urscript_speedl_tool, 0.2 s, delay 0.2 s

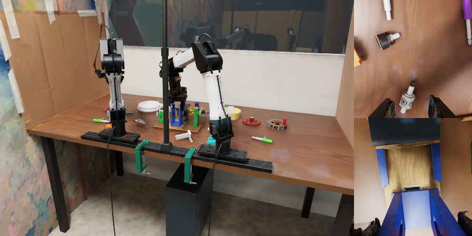R 5 453 1322, 11 97 23, 94 -2 -35, 54. L -331 367 1384, -6 97 24, 30 -21 93, 30. Camera 575, 0 36 93, 100 0 0

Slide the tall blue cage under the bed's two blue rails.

speedl(in_tool([0.016, -0.004, 0.007, -0.02, -0.05, -0.03]), a=5) # right
rq_move(218) # right
speedl(in_tool([0.000, 0.000, 0.000, 0.00, 0.00, 0.00]), a=5) # left
rq_move(174) # left
